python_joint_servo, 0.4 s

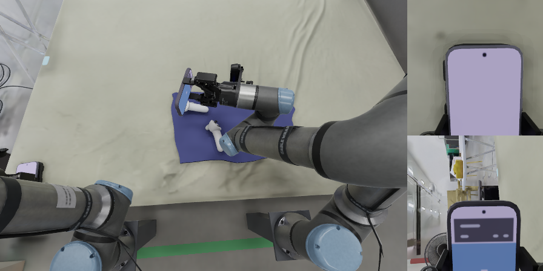R joints -55 -119 -123 52 129 84, 483 48 271, 27 95 -13, -4 -12 -99, 76. L joints -16 -99 -132 -38 90 66, 240 692 27, 0 0 -100, 14 -99 0, 78. Camera 137 28 756, 35 -5 -94, -5 -100 4
right.servo_j([-0.963, -2.080, -2.146, 0.914, 2.253, 1.465])
right.gripper.move(0.076)
left.servo_j([-0.272, -1.736, -2.311, -0.664, 1.570, 1.151])
left.gripper.move(0.078)

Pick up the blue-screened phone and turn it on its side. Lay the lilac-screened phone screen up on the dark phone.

right.servo_j([-0.809, -2.206, -1.969, 1.028, 2.123, 1.566])
right.gripper.move(0.044)
left.servo_j([-0.273, -1.740, -2.318, -0.652, 1.570, 1.150])
left.gripper.move(0.088)
